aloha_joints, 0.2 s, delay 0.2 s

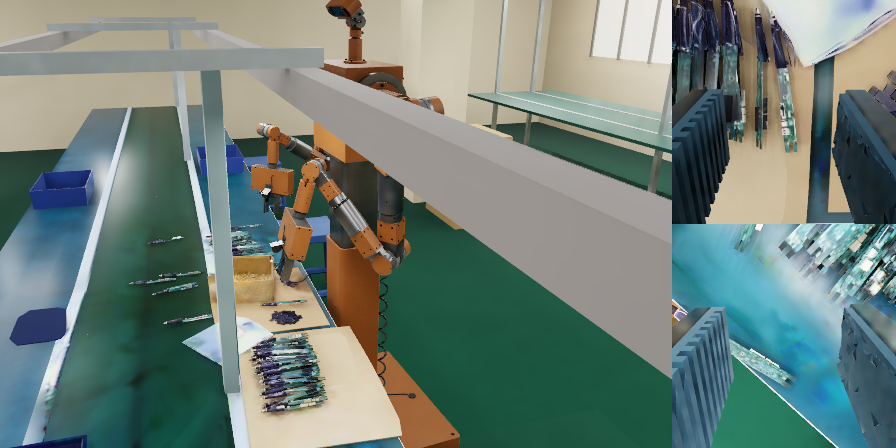R joints 82 -58 -80 -132 39 117 -26, 162 -405 172, 8 3 -100, 68 -73 3, 34. L joints -84 -98 143 -139 26 128 -28, 296 229 211, 27 -3 -96, -10 -99 0, 33. Torso joints 261. Base. Camera 683 1627 878, -34 -88 -34, -93 36 0
[-1.468, -1.709, 2.504, -2.430, 0.461, 2.228, -0.481, 0.38, 1.428, -1.020, -1.398, -2.311, 0.688, 2.046, -0.456, 0.38, 0.261, 0.000, 0.000, 0.000]

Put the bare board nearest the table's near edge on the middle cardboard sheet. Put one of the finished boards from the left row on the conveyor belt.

[-1.317, -1.795, 2.681, -2.184, 0.605, 1.988, -0.555, 0.37, 1.273, -0.858, -1.554, -2.276, 0.712, 1.778, -0.796, 0.36, 0.261, 0.000, 0.000, 0.000]
